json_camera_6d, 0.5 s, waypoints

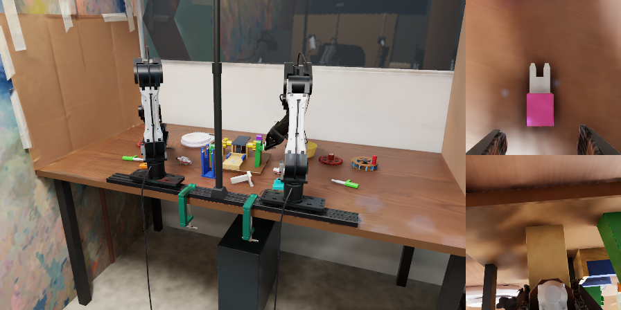R 144 -39 1477, -60 68 43, -30 30 -90, 20. L -330 -22 1546, 3 64 77, 100 2 -5, 45. Camera 575, 0 -93 -36
{"right": {"position": [0.144, -0.039, 1.477], "rotation": [0.740, 0.672, -0.019, -0.299, 0.304, -0.904], "gripper": 0.020}, "left": {"position": [-0.330, -0.022, 1.546], "rotation": [0.046, -0.769, 0.638, 0.999, 0.017, -0.052], "gripper": 0.045}}

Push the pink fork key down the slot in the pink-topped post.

{"right": {"position": [0.141, -0.041, 1.479], "rotation": [0.754, 0.656, -0.017, -0.300, 0.322, -0.898], "gripper": 0.000}, "left": {"position": [-0.331, -0.009, 1.563], "rotation": [0.043, -0.758, 0.651, 0.999, 0.022, -0.041], "gripper": 0.044}}
